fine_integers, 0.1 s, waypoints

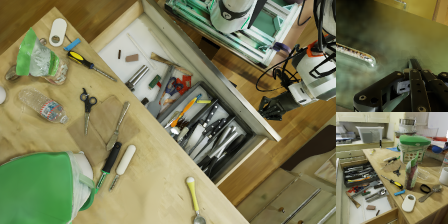R 289 328 -131, 72 -34 -60, 19 93 -30, 0. Camera 495 23 771, -3 -2 -100, -53 85 0
28878,32814,-13093,561,22574,-4517,12

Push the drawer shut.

33332,31865,-13090,472,22764,-4442,0
